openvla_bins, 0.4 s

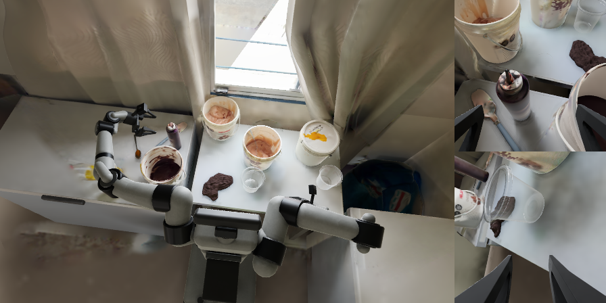R 293 229 1266, -70 -29 65, 60 25 76, 35. L -345 -127 1244, 79 18 58, 13 88 -45, 85. Camera 1346, 2 -46 -89

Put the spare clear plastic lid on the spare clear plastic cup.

155 155 131 95 122 159 102 128 128 128 128 128 128 243
